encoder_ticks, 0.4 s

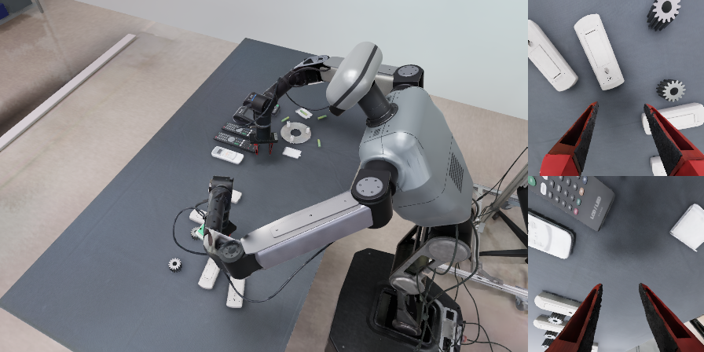R joints 26 155 -82 -12 -82 135, 443 -114 83, -4 7 -100, -87 -48 0, 44. L joints -24 136 -70 25 92 -141, 424 302 78, 6 21 -98, 96 -29 0, 65. Camera 25 835 1167, 26 -59 -76, -91 -40 0
2345,3810,1110,1911,1117,3588,44,1771,3599,1250,2335,3097,439,65

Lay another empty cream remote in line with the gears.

2345,3810,1110,1911,1117,3588,45,1783,3556,1205,2290,3064,253,66
